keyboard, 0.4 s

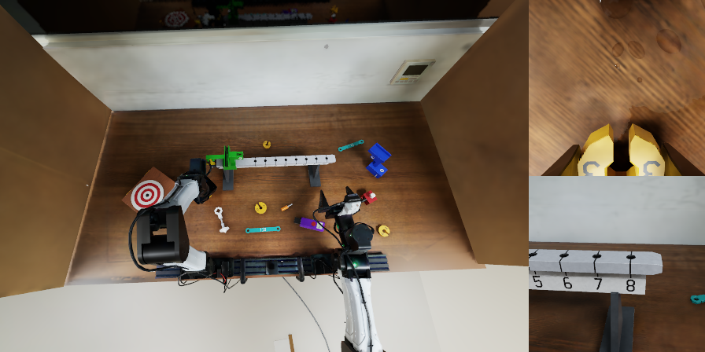R 244 729 210, -13 8 99, 99 4 13, 93. L -261 891 251, -11 99 13, 69 -3 73, 40. Camera 909, -1 94 35, 100 1 0

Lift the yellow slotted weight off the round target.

L> d2 r7 w2 i1 x8
